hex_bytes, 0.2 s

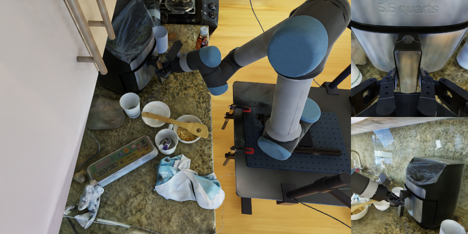R -66 799 655, -69 64 33, 43 0 90, 34. Camera 949, 0 89 46, 100 0 0

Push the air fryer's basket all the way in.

7FB7FA800800800800572
